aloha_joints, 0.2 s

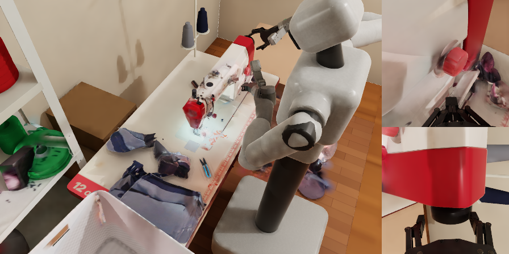R joints -71 57 59 -110 -11 -17 29, 361 -487 195, 76 17 -63, 64 -1 77, 71. L joints -24 -10 80 -77 -39 25 36, 320 -316 66, 58 -66 -48, -75 -66 1, 0. Camera 0 828 1080, 32 -57 -75, -88 -48 -1
[-0.422, -0.181, 1.400, -1.340, -0.688, 0.430, 0.623, 0.00, -1.238, 0.997, 1.027, -1.913, -0.201, -0.292, 0.514, 0.99]

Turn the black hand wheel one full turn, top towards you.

[-0.419, -0.176, 1.399, -1.331, -0.694, 0.444, 0.625, 0.00, -1.202, 1.113, 1.105, -1.878, -0.080, -0.214, 0.779, 1.00]
